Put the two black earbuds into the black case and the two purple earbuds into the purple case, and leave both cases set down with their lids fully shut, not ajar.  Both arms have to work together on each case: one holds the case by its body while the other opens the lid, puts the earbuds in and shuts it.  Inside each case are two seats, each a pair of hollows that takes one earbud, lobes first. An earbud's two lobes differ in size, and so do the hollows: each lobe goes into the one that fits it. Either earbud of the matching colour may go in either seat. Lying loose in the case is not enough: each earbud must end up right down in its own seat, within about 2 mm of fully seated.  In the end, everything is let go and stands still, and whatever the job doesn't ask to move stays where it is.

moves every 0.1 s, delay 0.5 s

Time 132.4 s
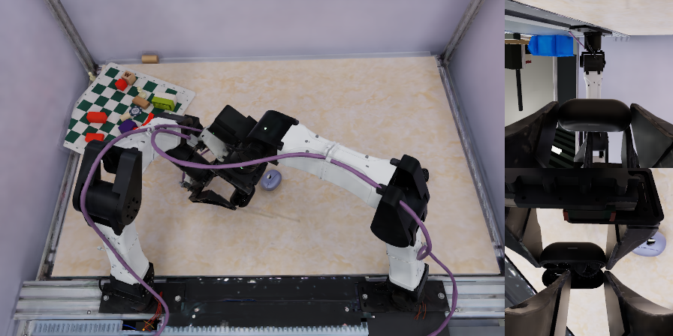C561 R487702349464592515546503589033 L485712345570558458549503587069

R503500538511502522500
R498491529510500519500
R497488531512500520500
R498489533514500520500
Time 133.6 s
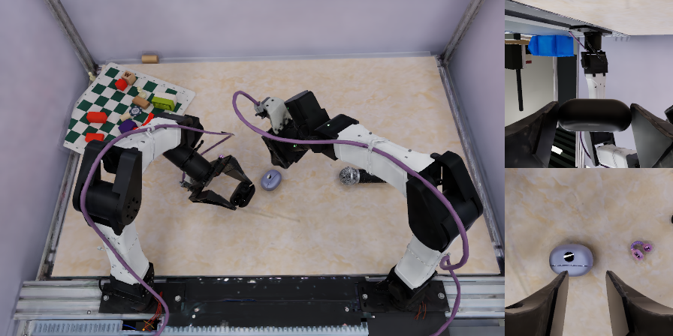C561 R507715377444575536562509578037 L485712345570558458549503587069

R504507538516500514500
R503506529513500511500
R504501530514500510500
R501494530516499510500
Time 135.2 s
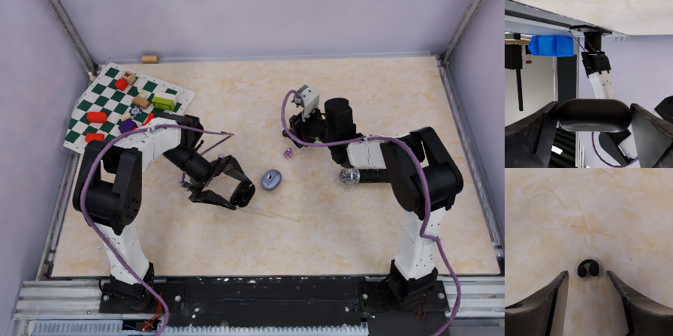C561 R517728406433540563569502572037 L485712345570558458549503587069

R498495500503498502500
R498494500503498502500
R498494500503498502500
R498495499502498502500
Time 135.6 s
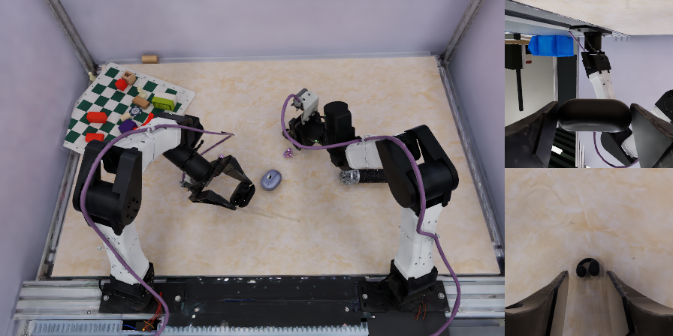C561 R517731406433539563569501572037 L485712345570558458549503587069

R499496499502498502500
R499496499
R499497500
R499498500
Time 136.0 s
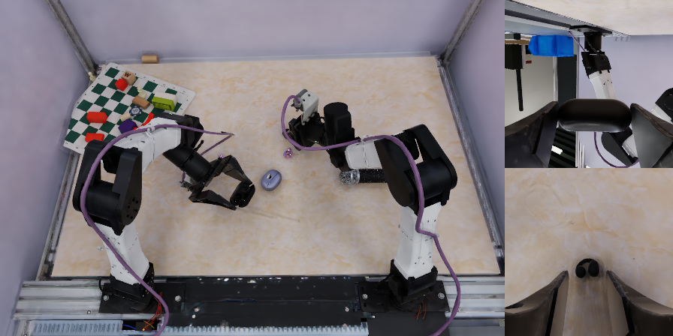C561 R517732406433539563569501572037 L485712345570558458549503587069

hold
hold
hold
hold
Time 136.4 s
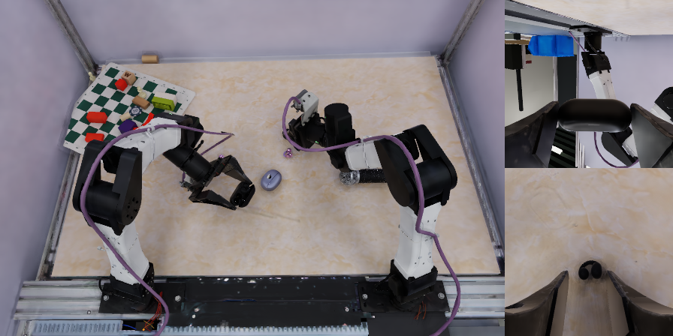C561 R516731406431537563568501574037 L485712345570558458549503587069

R502499502
R503498503
R501502504
R498506505
R495510506
R494511507
R493507508
R492501510
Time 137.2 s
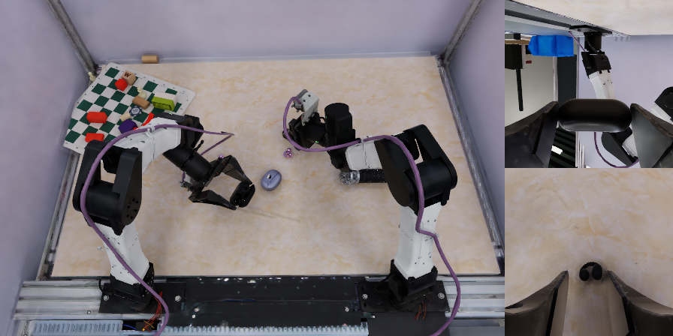C561 R516730406431536563567501574037 L485712345570558458549503587069

R492495510503500501500
R493498508
R494501506
R494502506
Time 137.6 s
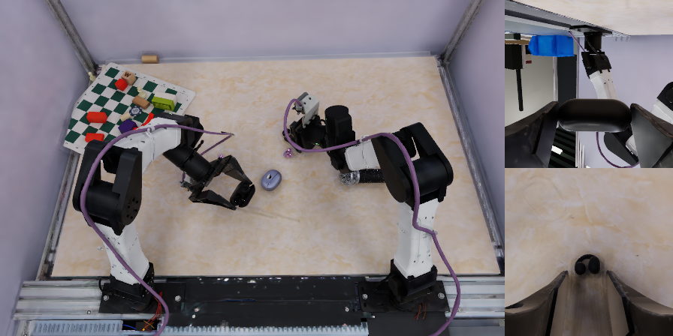C561 R517735406431538562568502573037 L485712345570558458549503587069

R494502505
R495502504
R495502502
R495502502
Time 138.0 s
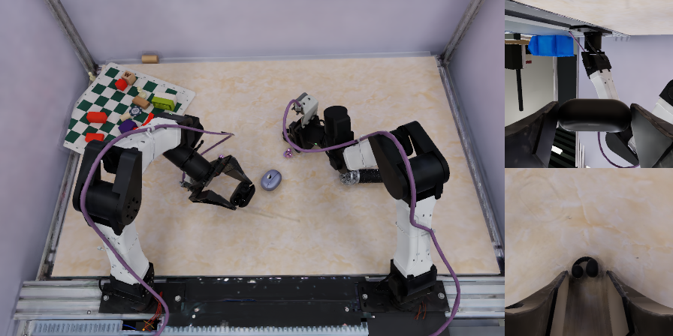C561 R517736407431537562568502574037 L485712345570558458549503587069

R495502501
R496502500
R498502499
R500502500
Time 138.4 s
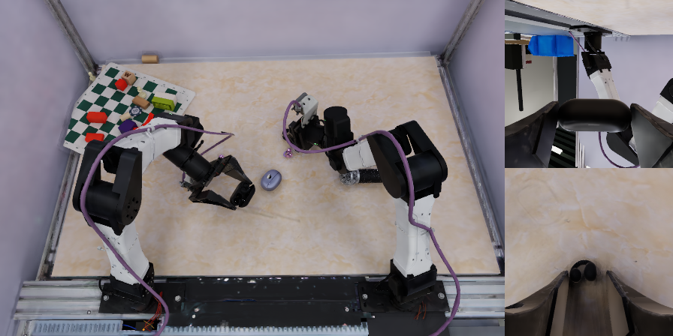C561 R517736408431536563568501574037 L485712345570558458549503587069

R501502500
R501502500
R501502499
R501502499
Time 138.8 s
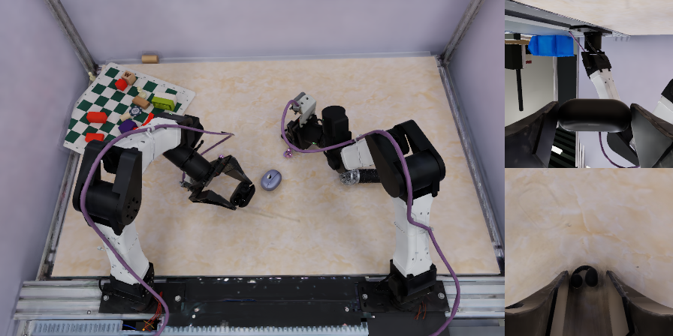C561 R515736409431535563567501574037 L485712345570558458549503587069

R501502499
R501502499
R501502499
R501502499
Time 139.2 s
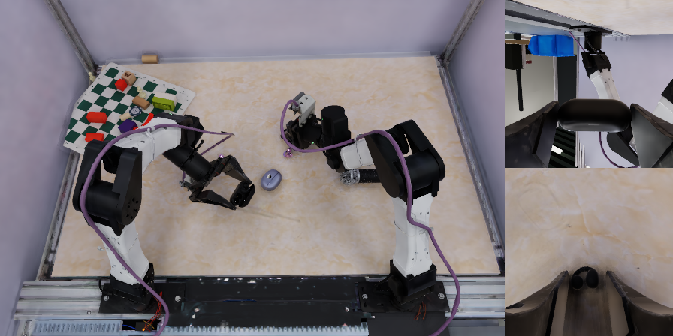C561 R515736409431536563567501574037 L485712345570558458549503587069

R501502499
R501502499
R501502499
hold
R501502499
R501502499
R501502499
R501502499
R501502499
R501501499499500500494
R501502499499500499494
R501502499499500499488
R500502498499499500488
R500502498499499500488
R499501497499499500488
R499501498499499500494
R499502498499499500494
R499494498499499500494 L486496497500497501490
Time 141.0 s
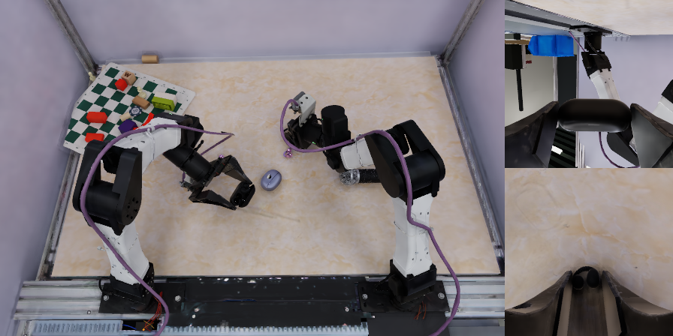C561 R515736409432536564568500573028 L485712345570558458549503587069

R499486498499499500504 L472492494500493501490
R499484498 L470491492500493501490
R500477493498499498500 L462491489499491501490
R500469491498498497500 L461493487498492502490
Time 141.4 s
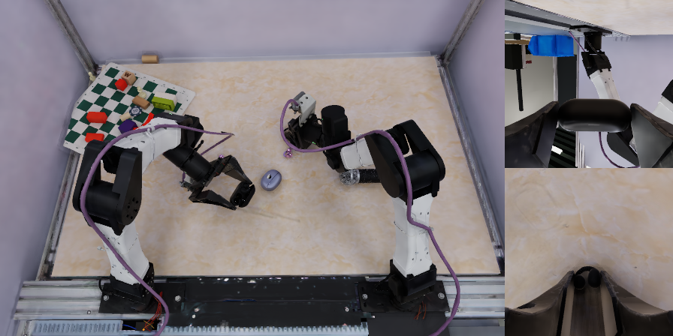C561 R515736410432536564568500573026 L485712345570558458549503587069

R499467492499499497500 L466497486497494502490
R498468488499498495500 L463495485497494502490
R496469486499496493500 L461495482497494502490
R496469490502496493500 L465497482496495502490
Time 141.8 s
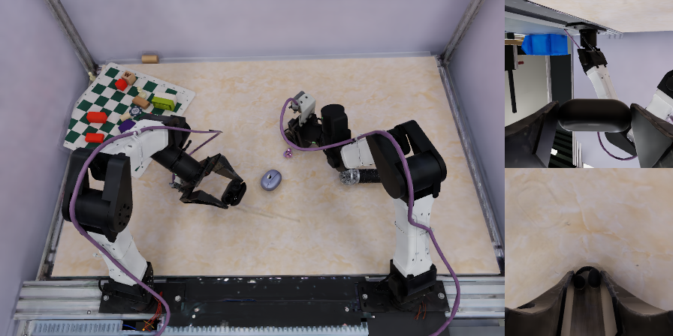C561 R516736409432538562568502573026 L479708345573558465543501590069

R497469488501496491500 L476500484496498503490
R499471486500496489500 L490504486496502502490
R499472481499495486500 L497507487495503502490
R499472479499493484500 L498507489496503502490
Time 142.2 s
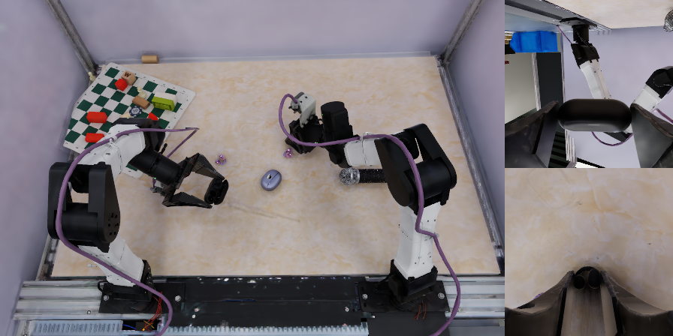C561 R517736402433550556567508574026 L468704344577557473534499594069

R500474478499492483500 L498507490495503503490
R502477477498492482500 L498507490496502503490
R504479476498492481500 L498507492496502502490
R504480475498491481500 L498505494497501502490
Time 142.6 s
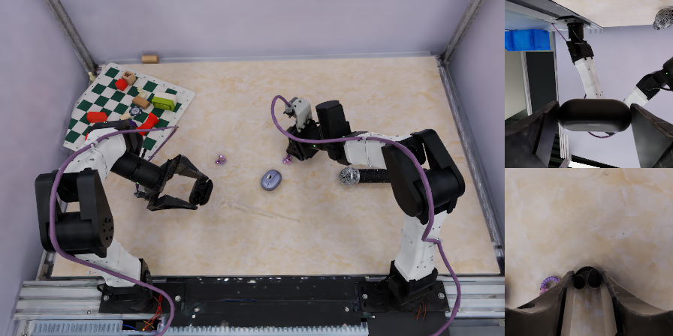C561 R517736393437563546564509576026 L461702343579557478528499596069

R505480475499490480500 L499502498
R505480476499490480500
R505480477499489480500
R505481477499488480500
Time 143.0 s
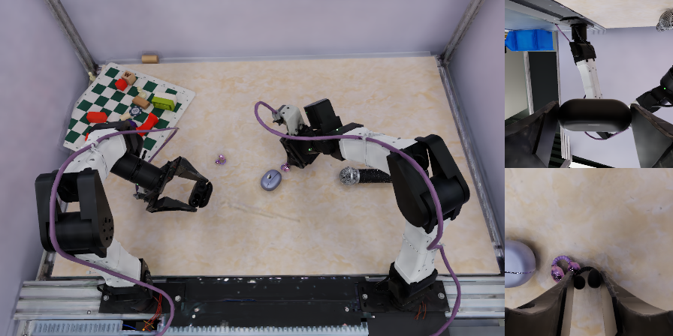C561 R518734383446578533559508580026 L461703341578558476529501596069

R505485476499487479500
R506490474498487478500
R507494473498486477500
R508497473497486477500
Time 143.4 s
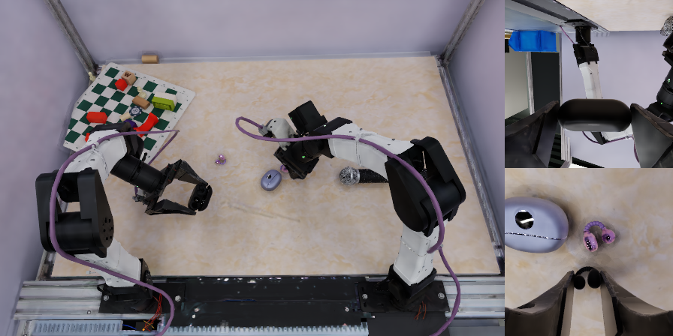C561 R519734372461590518552505585026 L461704340577559474530502595069

R509497474497485477500
R508496475498485477500
R507495475498484477500
R507495474499483477500
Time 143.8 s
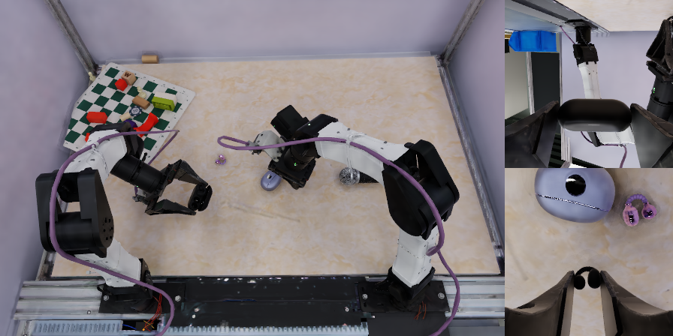C561 R519730362478597508541502591026 L461704340577559474530503595069

R507495474499483477500
R508495477499484478500
R506495487500488484500
R505500493501491488500
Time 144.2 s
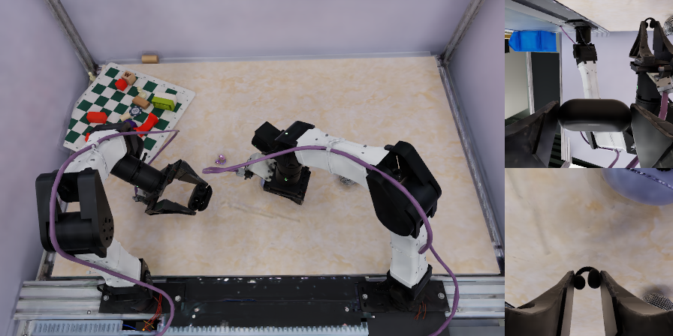C561 R521731351499600499528502596026 L461704340577559474530503595069

R504503498503493491500
R501504501503494494500
R499506502503495496500
R499507504504496498500
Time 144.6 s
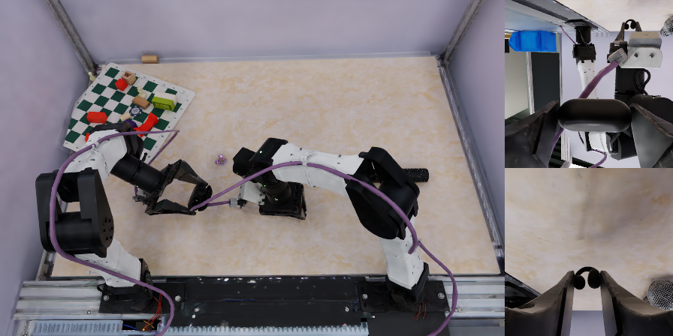C561 R522731340522597495512503599026 L461704340577559474530503595069

R500508506504497499500
R499509506504497500500
R498511506504497500500
R497513506504497500500
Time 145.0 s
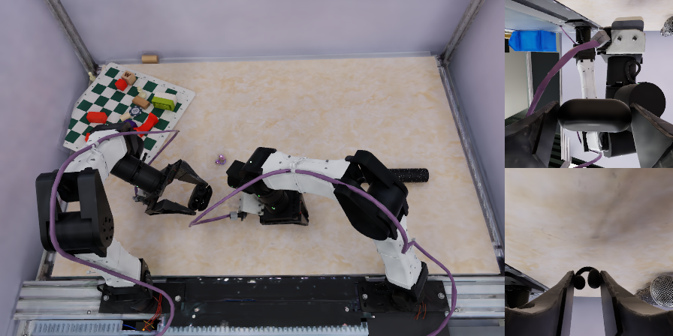C561 R523732337531595494507504600026 L461704340577559474530503595069

R497510507504498501500
R497508507504498501500
R497504507504498501500
R497503506504497501500
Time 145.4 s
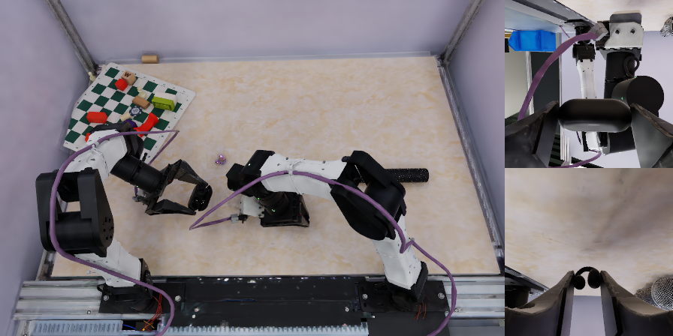C561 R524734337532594494506504600026 L461704340577559474530503595069

R497503506504497501500
R497503506504498501500
R497502506503498501500
R498501504502498500500
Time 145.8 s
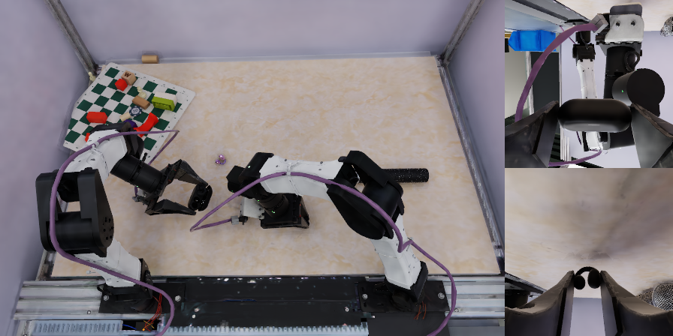C561 R524736337532594494506504600026 L461704340577559474530503595069

R499500502
hold
hold
hold
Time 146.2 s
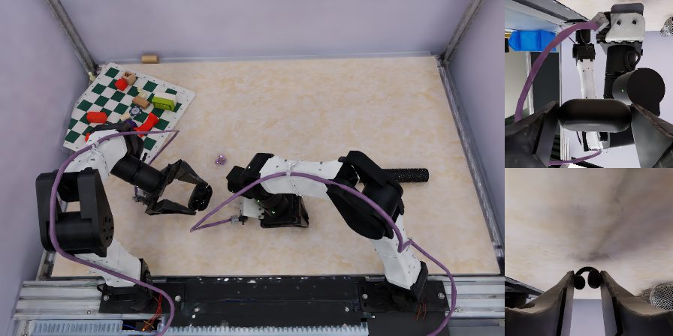C561 R524737338532595496506502600026 L461704340577559474530503595069

hold
hold
hold
hold
